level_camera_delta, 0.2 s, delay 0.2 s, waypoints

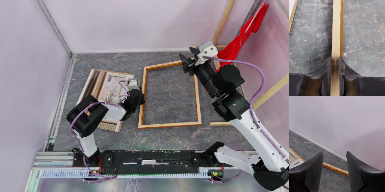R 142 486 464, -46 -18 87, 87 -26 41, 42. L -44 914 530, 21 46 86, 95 -32 -7, 14. Camera 952, -3 87 50, 100 3 0

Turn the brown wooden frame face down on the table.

R486562510524491445499 L501516500499497535486
